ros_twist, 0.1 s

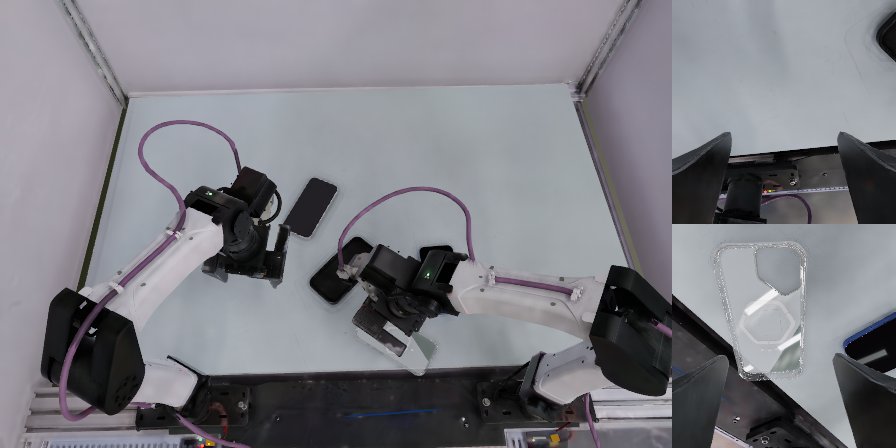R 132 -75 67, 16 22 -96, 83 -56 1, 88. L 210 203 114, 18 -2 -98, -14 -99 -1, 88. Camera -158 31 972, 48 1 -87, -1 -100 -2

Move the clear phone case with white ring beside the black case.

right_twist: {linear: {x: -0.003, y: -0.001, z: -0.034}, angular: {x: 0.00, y: 0.00, z: 0.00}}
right_gripper: {position: 0.088}
left_twist: {linear: {x: 0.000, y: 0.000, z: 0.000}, angular: {x: 0.00, y: 0.00, z: 0.00}}
left_gripper: {position: 0.088}
